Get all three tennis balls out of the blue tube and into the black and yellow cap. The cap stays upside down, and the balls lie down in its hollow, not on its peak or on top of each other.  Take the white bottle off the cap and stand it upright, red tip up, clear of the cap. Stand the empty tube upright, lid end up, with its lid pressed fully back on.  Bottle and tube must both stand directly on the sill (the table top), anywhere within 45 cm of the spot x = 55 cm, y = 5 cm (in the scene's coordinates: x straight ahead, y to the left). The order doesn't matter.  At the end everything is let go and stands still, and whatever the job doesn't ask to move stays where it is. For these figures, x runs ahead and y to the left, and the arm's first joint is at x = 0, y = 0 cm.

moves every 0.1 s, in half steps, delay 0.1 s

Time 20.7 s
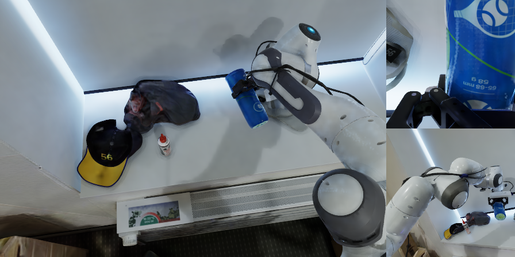C563 R540714393458590507419466452076e577628271

R479476428538472536490
R477474429541472536490
R474472434542472538490
R471472441543474542490
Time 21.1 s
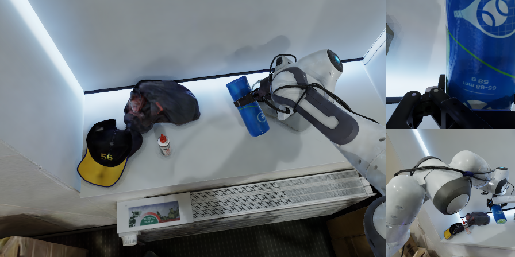C563 R539712384440579516434463435076e591628259

R472470448545474544490
R471470454546474545490
R472466458547476547490
R472464461548476548490
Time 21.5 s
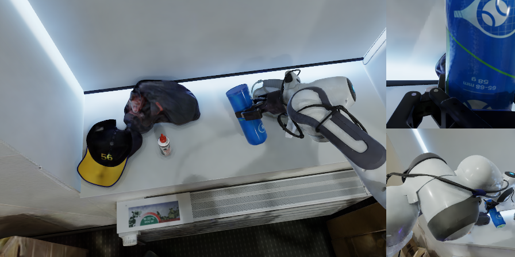C563 R537710375424561521450466420076e602637247

R472462461548476548490
R472460458547474550490e530606451
R475458456547474550490e520594461
R480458455548474548490
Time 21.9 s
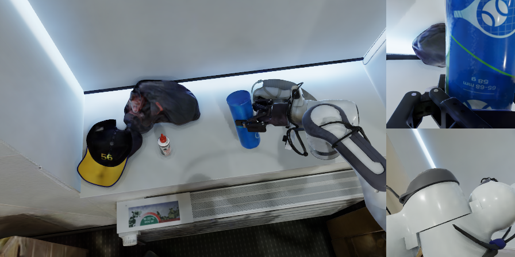C563 R534707368410537522467475409076e609652239

R481458454547474547490
R484458454547472547490e499576488
R487488461542476543490e489570506
R492522471537480537490
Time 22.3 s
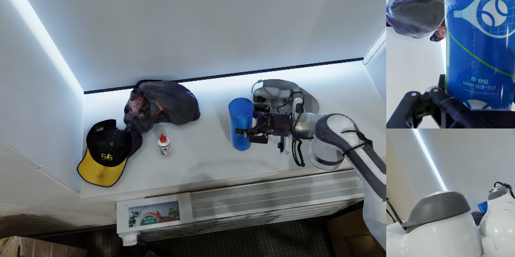C563 R531703360402512516483490402076e610662235

R495546481526486523490
R495552494517490515490e481524538
R494538502510492510490e483496544
R495524504508492504490
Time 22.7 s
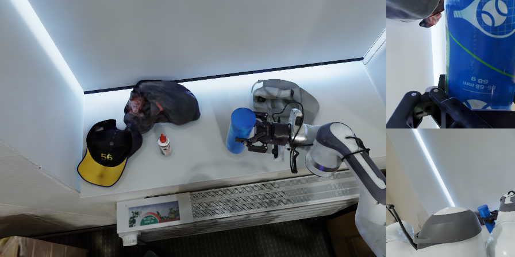C563 R531711357401499514486498401076e608669236

R497514502506492498490
R500508500503490495490e491448543
R500508497503490495490e491438543
R501512494502490493490
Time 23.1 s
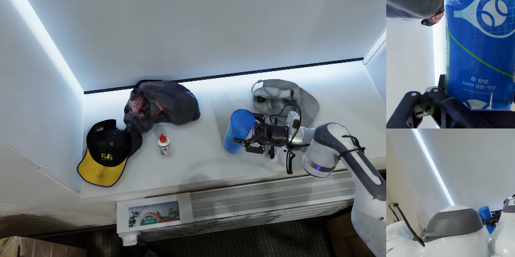C563 R530712358401496515485499401076e607668239

R501510494503490490490
R501510494503490490490e492454532
R502510493501490492490e493462526
R501510492502492493490
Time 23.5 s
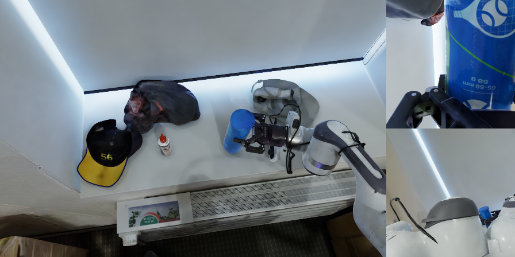C563 R530712359401497514486499401076e607665241

R501510492502492493490
R501510492502492493490
R501510494499492493490
R500508497499494493490
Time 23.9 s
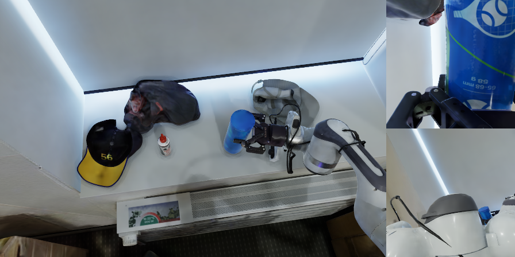C563 R530713358401498512488500401076e607663242

R502508499
R502508499
R503506500
R503506500
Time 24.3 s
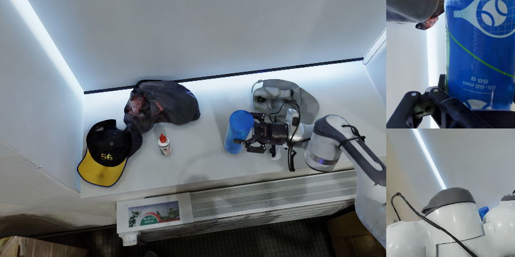C563 R530713358400501510490500400076e606660244

R502506499500502503514
R502506499498502501511
R500506500500502500511e497482510
R500502500500502500507e496474514
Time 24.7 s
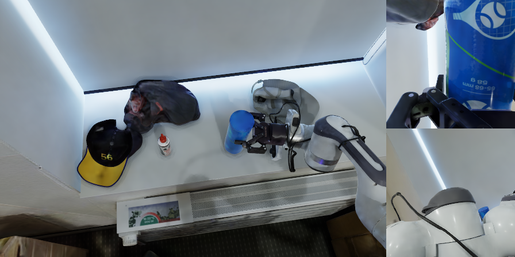C563 R531715357401501510490500401088e606659244

R497486502501500492500
R494474502500498480500
R496462501497498464500
R496456498494498451500e490350500
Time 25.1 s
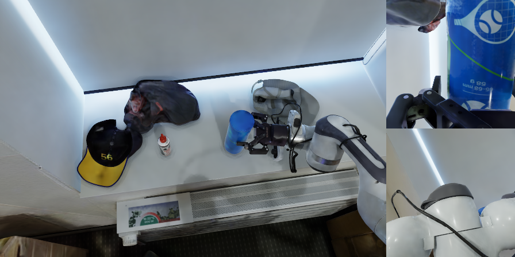C563 R532714359401506511489501401087e606653245

R497450492491498441500e481326495
R496448488486498434500
R496452485486500430500
R498460481484500428500
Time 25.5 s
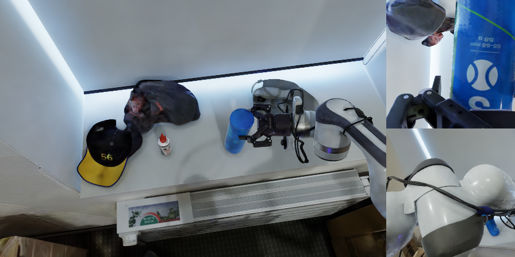C563 R533706360406532511490503401087e602633245

R500472477484502428500
R503480478484502428500
R503488478487504429500
R504492479487504429500
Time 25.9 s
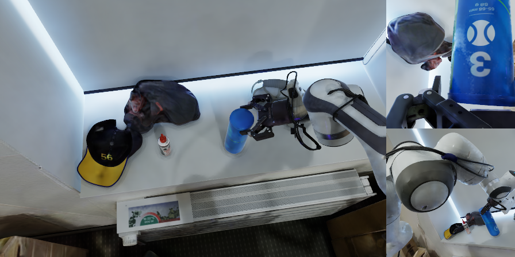C563 R533700360421561508492502400087e592612245

R505498481488506430500
R508504481488506430500
R512510483488508430500
R514512482490508429500
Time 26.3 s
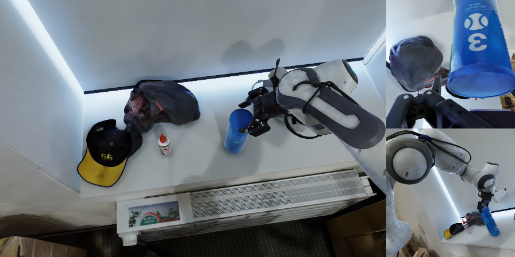C563 R533698359445584505493501400087e578597246

R513512484491508431500
R513510484492508432500
R512510486493508437500
R512512486493508439500
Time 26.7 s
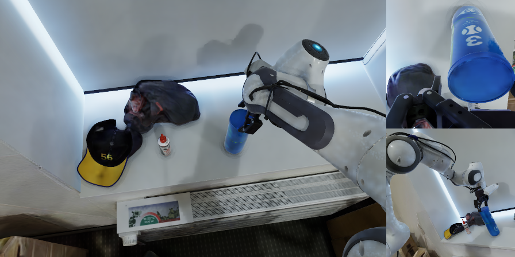C563 R535697359477597502493501400087e563589248

R509514483493508452500
R508518481494508464500
R509518483494508479500
R510522484494508489500
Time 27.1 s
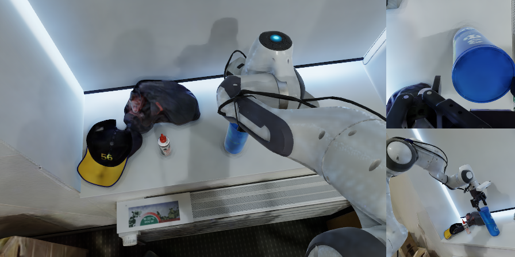C563 R535696359498600502493502400087e554585248

R508526484495508497500
R506526485496508498500
R500526484496506498500
R496526485496506498500
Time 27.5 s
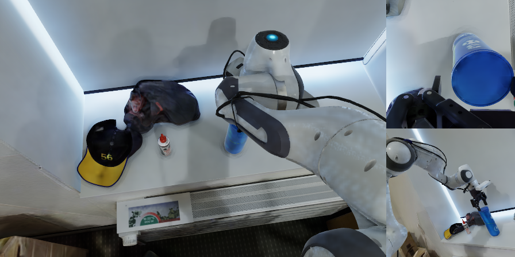C563 R537696359500600502492502400087e553585248

R494524487496504501500
R493520491
R493516495
R493516495
